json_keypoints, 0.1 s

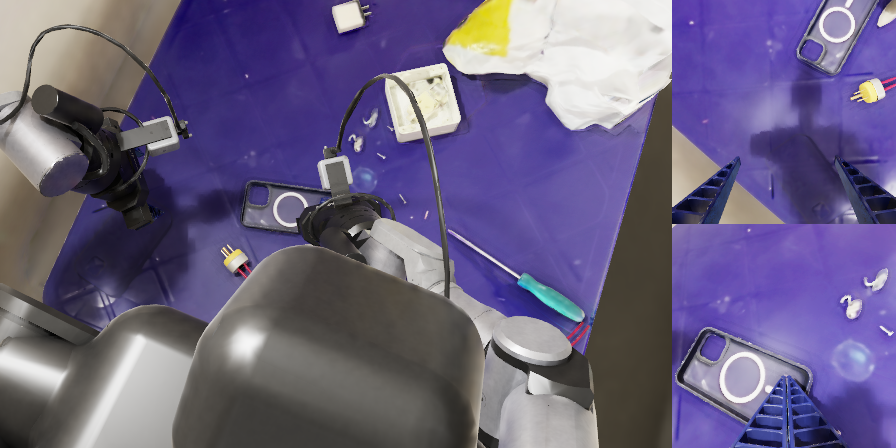R 378 115 27, 44 49 -76, 62 -77 -14, 4. L 286 354 113, 24 -24 -94, -72 -69 -1, 95. Camera 52 -35 1284, 23 9 -97, 37 -93 0
{"right": {"points": [325.8, 56.8, 117.7, 371.0, 124.3, 28.6, 385.8, 105.9, 25.3]}, "left": {"points": [257.1, 382.9, 226.0, 244.4, 314.4, 112.7, 327.0, 393.8, 113.4]}}

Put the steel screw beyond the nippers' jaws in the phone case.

{"right": {"points": [325.6, 55.2, 116.2, 371.6, 121.5, 26.8, 385.0, 104.8, 23.9]}, "left": {"points": [257.1, 383.0, 225.9, 244.2, 314.3, 112.7, 327.1, 393.9, 113.3]}}
